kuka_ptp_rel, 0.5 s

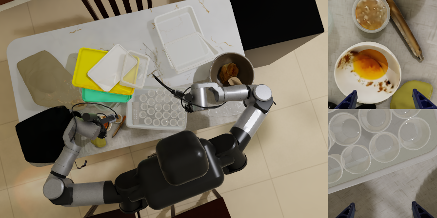R joints -52 -68 46 -135 -75 93 -60, 262 -196 122, 7 7 -100, 71 -70 0, 60. L joints -48 88 -47 -118 88 76 130, 312 305 125, 1 -9 -100, -100 -9 0, 59. Camera 185 -8 1410, 8 -3 -100, -36 -93 0

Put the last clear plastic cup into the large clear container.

R: PTP_REL {A1 0.24, A2 0.27, A3 -0.26, A4 0.18, A5 0.06, A6 0.23, A7 -0.02}
R: GRIP(60.1)
L: GRIP(59.8)
